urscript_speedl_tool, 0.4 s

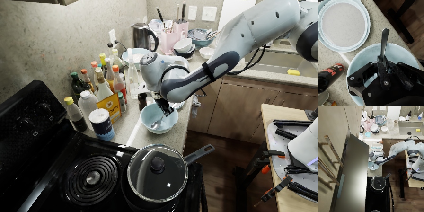R 34 621 597, 21 96 16, 58 0 -81, 10. Camera 686, 0 69 72, 100 0 0

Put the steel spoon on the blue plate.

speedl(in_tool([0.042, 0.000, -0.150, 0.00, 0.00, 0.00]), a=5)
rq_move(255)
